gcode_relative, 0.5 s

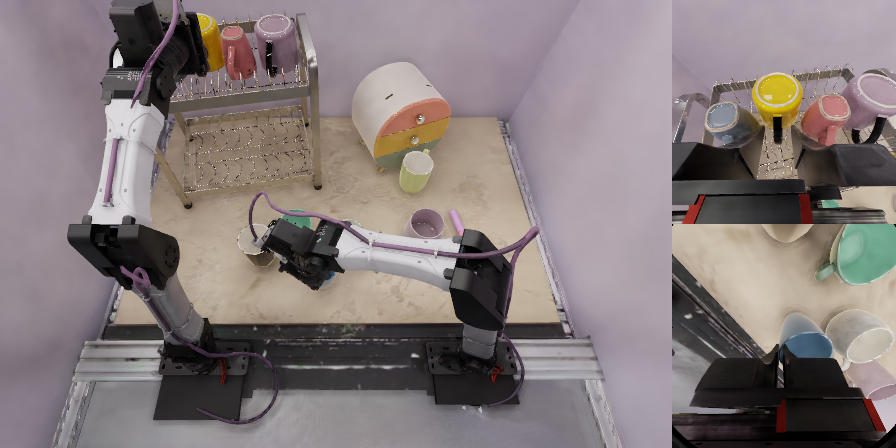R 165 60 95, 21 26 -94, 87 -49 6, 5. L 543 301 413, 97 0 -24, 0 -100 0, 42. Camera -114 10 858, 49 -1 -87, 0 -100 1

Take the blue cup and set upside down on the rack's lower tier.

T1 G91 G1 X2.0 Y-0.5 Z50.4 A0.5 B-5.7 C3.3 S0.0
T2 G91 G1 X-59.6 Y-1.5 Z27.2 A-0.5 B0.3 C-0.4 S41.8
